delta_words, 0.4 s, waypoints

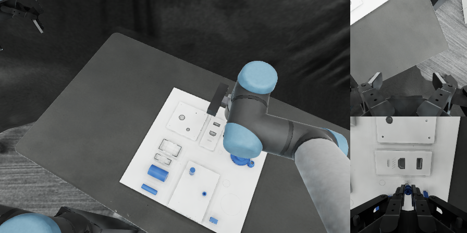R 172 701 290, 0 100 0, 44 0 90, 12. L -344 403 388, 0 100 -1, -83 -1 -56, 85. Camera 766, 0 90 43, 100 0 0

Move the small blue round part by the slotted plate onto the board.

R left 1 down 1 near 3 tipaway 0 close 12 L right 0 close 1
